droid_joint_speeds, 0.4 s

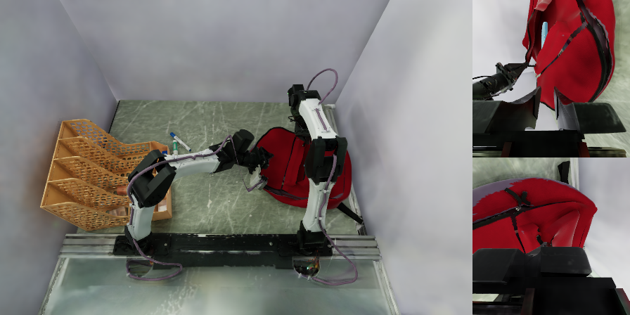R joints 5 122 114 -76 29 18, 404 -344 141, 12 -47 -87, -29 -86 43, 0. L joints -53 115 80 1 29 94, 308 -173 143, 6 -88 -48, -28 44 -85, 28. Camera -185 -18 960, 52 -2 -85, 0 -100 3

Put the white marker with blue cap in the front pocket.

[0.01, -0.30, -0.48, 0.20, -0.01, 0.22, 1.00, 0.19, -0.35, 0.00, -0.52, -0.27, -0.74, 0.66]
